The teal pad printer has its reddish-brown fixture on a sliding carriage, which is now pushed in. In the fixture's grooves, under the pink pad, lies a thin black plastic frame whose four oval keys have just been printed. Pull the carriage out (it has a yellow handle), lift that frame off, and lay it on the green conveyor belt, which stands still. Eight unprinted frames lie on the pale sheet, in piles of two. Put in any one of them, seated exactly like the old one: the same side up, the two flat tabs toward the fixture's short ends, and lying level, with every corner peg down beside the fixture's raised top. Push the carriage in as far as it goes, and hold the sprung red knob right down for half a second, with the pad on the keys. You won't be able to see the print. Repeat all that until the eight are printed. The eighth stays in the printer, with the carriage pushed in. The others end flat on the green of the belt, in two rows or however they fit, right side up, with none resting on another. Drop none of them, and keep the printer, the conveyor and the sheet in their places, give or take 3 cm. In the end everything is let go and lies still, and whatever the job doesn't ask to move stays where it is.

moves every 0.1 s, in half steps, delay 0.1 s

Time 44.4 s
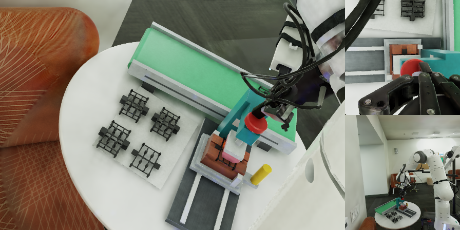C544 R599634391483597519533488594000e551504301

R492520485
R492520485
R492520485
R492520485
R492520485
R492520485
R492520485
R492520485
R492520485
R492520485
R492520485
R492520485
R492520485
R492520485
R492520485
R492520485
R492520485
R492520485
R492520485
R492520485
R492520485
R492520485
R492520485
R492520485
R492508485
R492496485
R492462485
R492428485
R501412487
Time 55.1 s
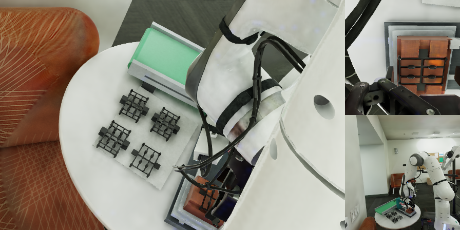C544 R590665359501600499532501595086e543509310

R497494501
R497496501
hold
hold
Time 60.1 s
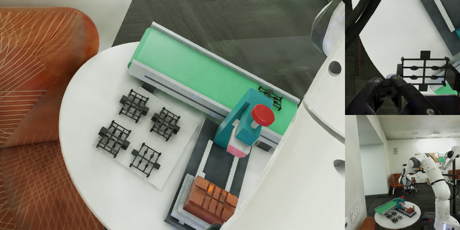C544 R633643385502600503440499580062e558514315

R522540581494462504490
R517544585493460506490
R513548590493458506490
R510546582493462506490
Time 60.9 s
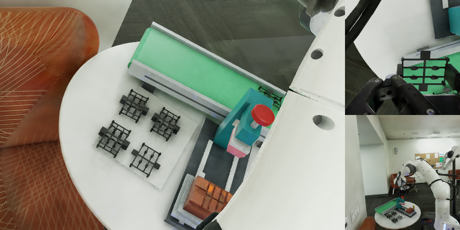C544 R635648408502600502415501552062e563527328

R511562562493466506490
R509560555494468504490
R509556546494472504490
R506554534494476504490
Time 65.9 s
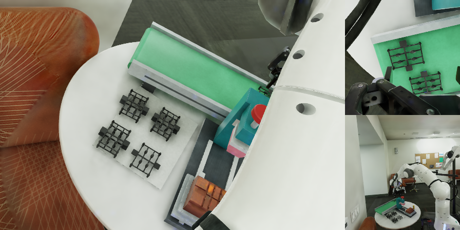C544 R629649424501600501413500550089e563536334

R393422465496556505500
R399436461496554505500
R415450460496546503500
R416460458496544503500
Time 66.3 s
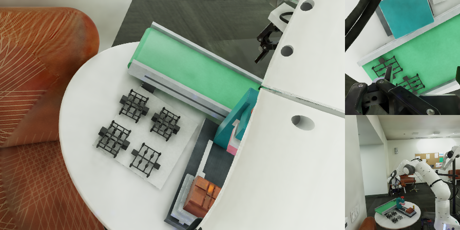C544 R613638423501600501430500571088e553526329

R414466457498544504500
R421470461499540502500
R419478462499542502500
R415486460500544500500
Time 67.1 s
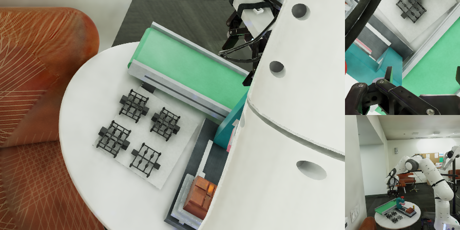C544 R588636416500600499462501593088e542517320

R435526459502542501500
R435534459502544501500
R444536463502542501500
R449548467504542502500
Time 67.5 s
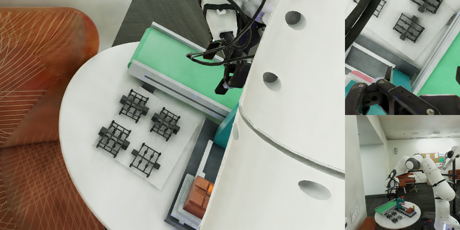C544 R578641411501600498481502598088e537515318

R455558473505546503500
R466558478503542504500
R476572484504544502500
R481582493504546502500
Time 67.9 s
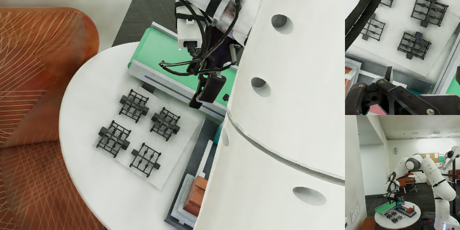C544 R571650407501600499500501600088e533516319

R486580498502542501500
R491578500502540501500
R496570505502536501500
R498560508502532501500
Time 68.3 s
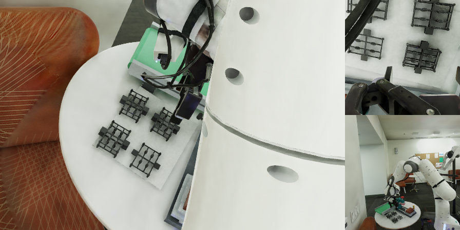C544 R569661404500600499518501598088e530521323

R501550512504528502500
R501532516504522502500
R502526519504518502500
R502522519504516502500
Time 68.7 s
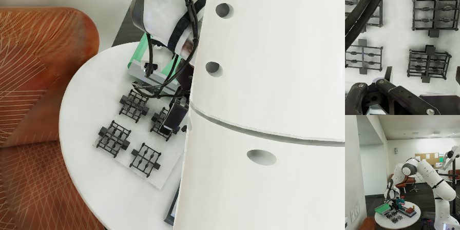C544 R568669403501600498528501596088e528525326

R502522519503514504500
R502522519503512504500
R503524517503510504500
R503524517503510504500
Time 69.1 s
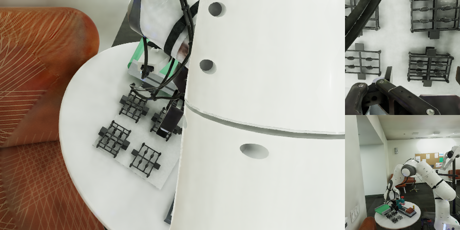C544 R568671403501600498532502595088e528527328

R503522517505508503500
R502516519505508503500
R500510518503506504500
R501506516503506504500
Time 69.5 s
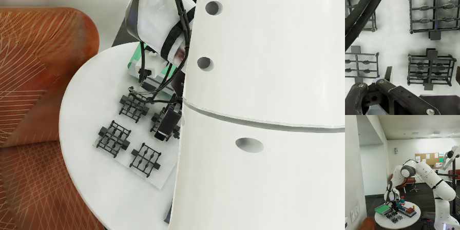C544 R568674403502600498533501594088e528528329

R501504516503506504500
R501502516503506504500
R502502514503506504500
R501504512503506504500
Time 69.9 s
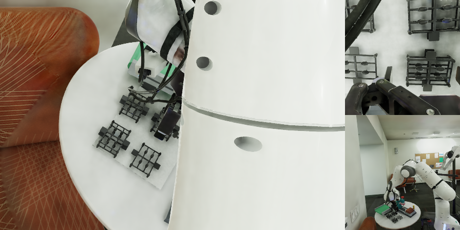C544 R568674404501600499533501594088e528529330

R501504507
R498502504
hold
hold
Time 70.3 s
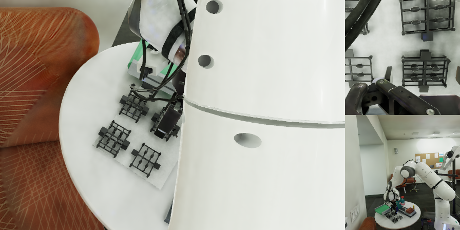C544 R569674406500600500536500593088e529529330

hold
hold
hold
R499498497500500500460
R499498497500500500460
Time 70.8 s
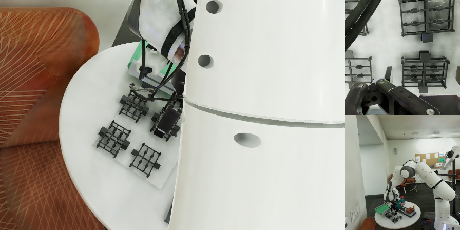C544 R568674406500600500536500593087e529529330

R499498497500500500460
R499498497500500500460
R499498497500498500460
R499498497500498500460
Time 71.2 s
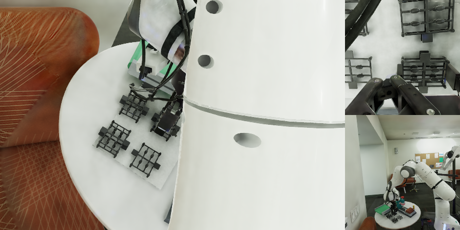C544 R568674406500600500536500593062e529529330

R499498497500498500460
R499498497500498500460
hold
hold
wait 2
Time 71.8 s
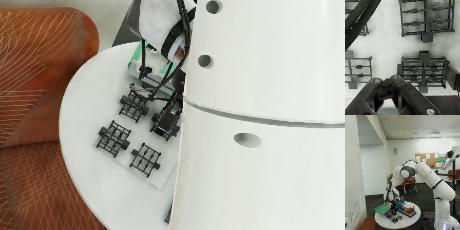C544 R568674406500600500535500594062e529529330

R500490496
R500480496
R501460489
R501442483
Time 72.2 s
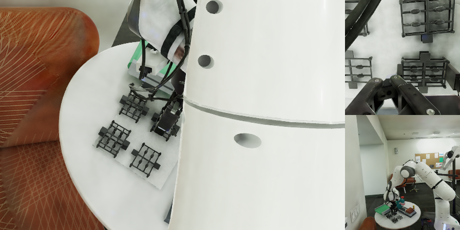C544 R568674406500600500535500594062e529529330

R500420449
R494406418
R494410395
R493420388
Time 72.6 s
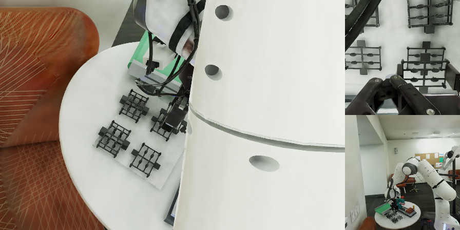C544 R569665401501600501534499594062e528522324

R493430388
R495450416
R506458421
R517462422
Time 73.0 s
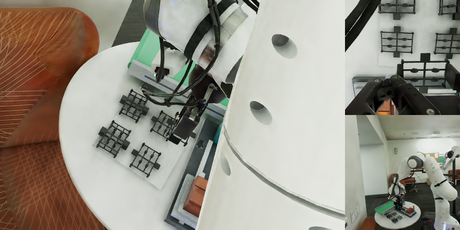C544 R569656387499600499533501594062e531511312

R526464413501502498490
R519468432
R522476435
R531482435506502501490
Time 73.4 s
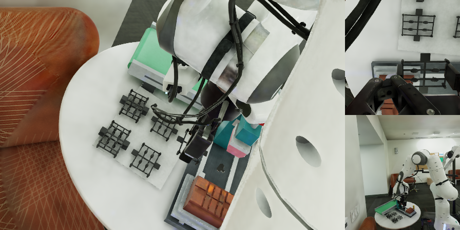C544 R573653376500600497533502594062e536506304

R545486428506502501490
R534488445506502501490
R538500456506502501490
R539508468506502501490
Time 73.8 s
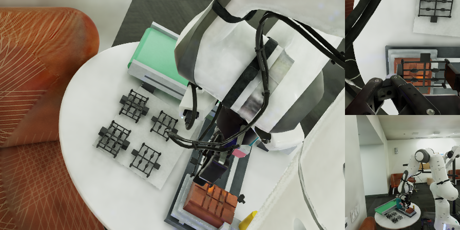C544 R579653365500600498533502594062e541502298

R548516472
R547516480
R540520490
R535526496
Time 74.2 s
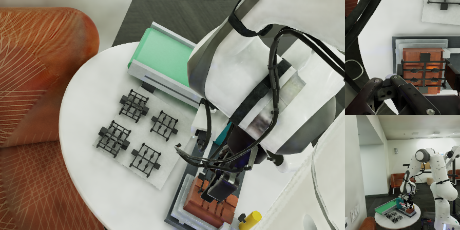C544 R583655360498600499534502594062e544502297

R530528501
R530528501501498494490
R531526504501498494490
R530520507501500494490
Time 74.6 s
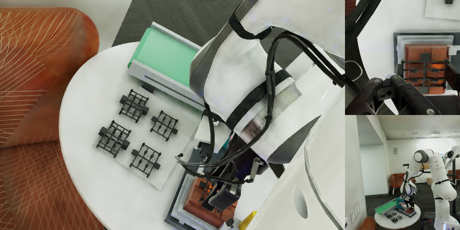C544 R585658358497600500533501594062e544503300

R526518510
R525518514
R522520515
R522516515
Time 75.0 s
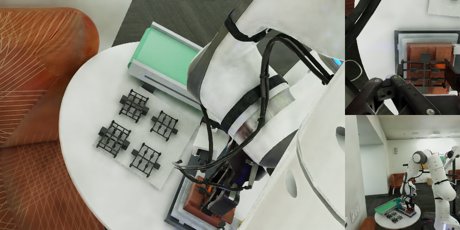C544 R585661357498600500533501594062e543505303

R523512513
R522506515
R522504515
R522502515
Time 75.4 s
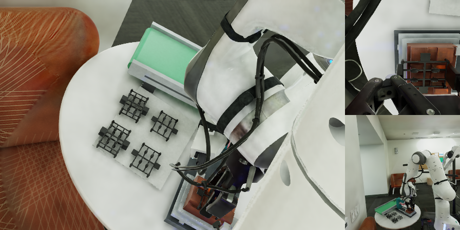C544 R586662357498600499533502594062e543506305

R520502514
R517502510
R512504508
R506502505
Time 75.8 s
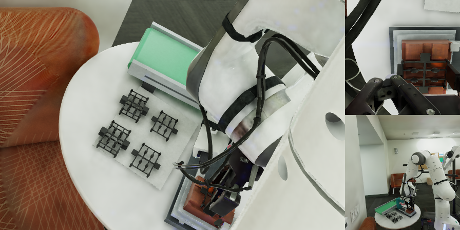C544 R588662358499600500533500594062e543506306

hold
hold
hold
hold
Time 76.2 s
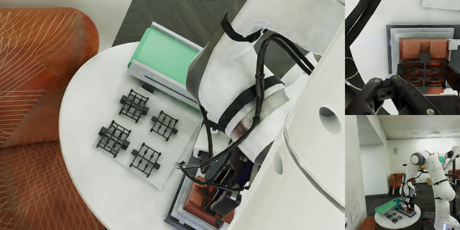C544 R589663359500600500533500594062e543507307

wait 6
R497502501
R497504501
R497508501
R500510500
R503510499
R505508498
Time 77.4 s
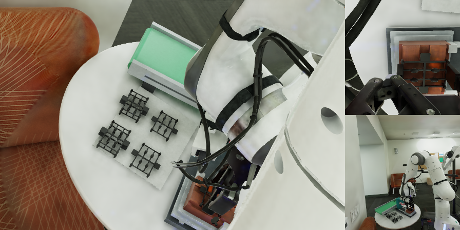C544 R588663359500600500534500594062e543507307

R505506498
R505506498
R504506500
R504506500
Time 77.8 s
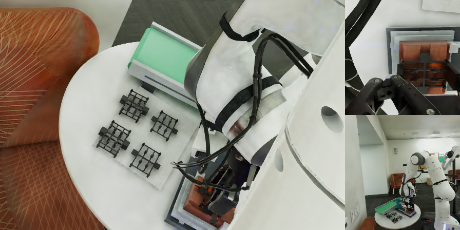C544 R588664359500600500534500594062e543507308

R504504500
hold
hold
hold
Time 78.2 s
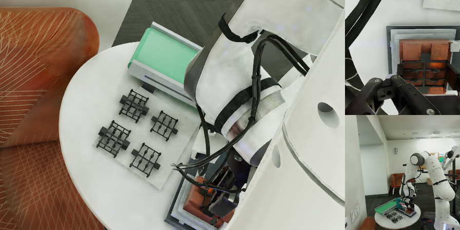C544 R588664359500600500533500594062e543508308

hold
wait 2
R498500499500500500523
R499498497500500500523
R499498497500500500523
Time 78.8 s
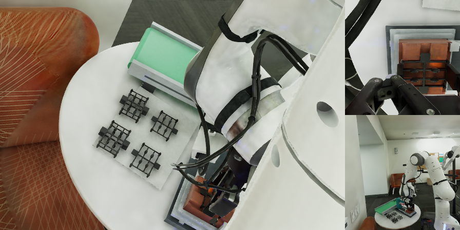C544 R588664359500600500533500594066e543508308

R499500497500500500515
R498490495500500500507
R497480492
R495464491501500503500
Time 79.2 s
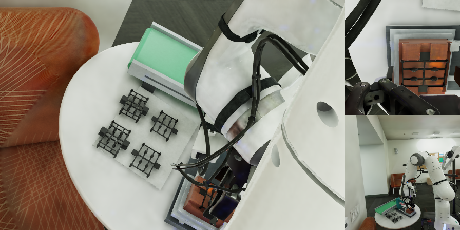C544 R589664359500600500533500594085e543508308

R492450489504500506500
R490436478507500512460
R490430464511502519460
R501444445515502525460
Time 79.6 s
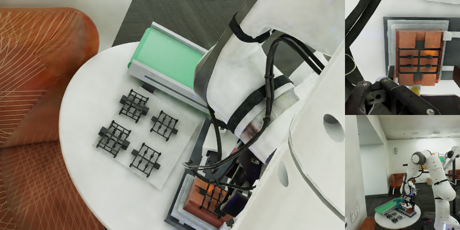C544 R592659359502600502532498595077e544505303

R509460429518502528460
R517476422519498531460
R527484420520498529460
R527498433519498526460
